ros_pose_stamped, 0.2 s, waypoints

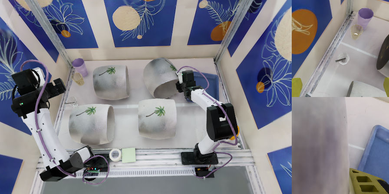R 444 -248 128, 72 0 -69, 21 -95 22, 12. L 258 428 383, 67 32 -67, 44 -90 0, 93. Camera -153 -22 988, 50 1 -86, -2 -100 -2
right_pose: {position: {x: 0.4445, y: -0.2484, z: 0.1282}, orientation: {x: 0.908, y: 0.144, z: 0.388, w: 0.062}}
right_gripper: {position: 0.0115}
left_pose: {position: {x: 0.2584, y: 0.4285, z: 0.3832}, orientation: {x: -0.891, y: -0.204, z: -0.396, w: 0.091}}
left_gripper: {position: 0.0930}

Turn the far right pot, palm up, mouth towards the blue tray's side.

right_pose: {position: {x: 0.4747, y: -0.2532, z: 0.1342}, orientation: {x: 0.867, y: 0.293, z: 0.402, w: 0.045}}
right_gripper: {position: 0.0000}
left_pose: {position: {x: 0.2579, y: 0.4285, z: 0.3832}, orientation: {x: -0.888, y: -0.205, z: -0.401, w: 0.093}}
